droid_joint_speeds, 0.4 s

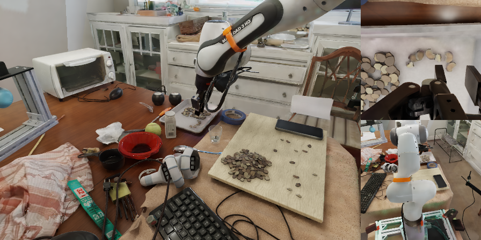R joints -4 42 -10 -89 10 139 -16, 723 -161 87, 14 -3 -99, 4 100 -2, 27. Camera 382 535 501, 46 -73 -51, -85 -53 0

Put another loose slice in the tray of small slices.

[-0.03, -0.33, -0.02, -0.53, -0.03, 0.12, -0.13, 0.70]
